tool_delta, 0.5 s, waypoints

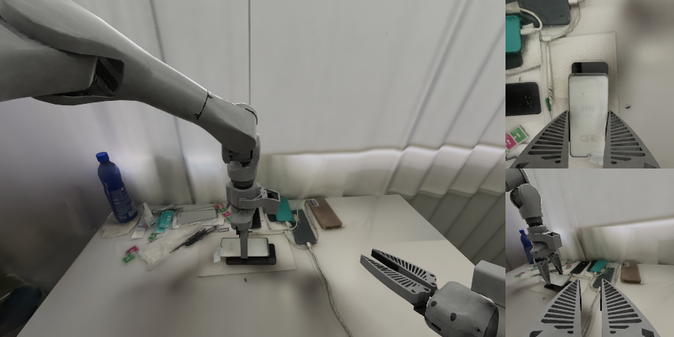R 268 409 284, -50 26 83, 87 17 47, 35. L -25 535 423, -1 100 1, 0 1 -100, 65. Base. Camera 588, 0 52 85, 100 0 0

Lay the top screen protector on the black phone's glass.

R500500500501500501501 L516500511500500499497 B500500500
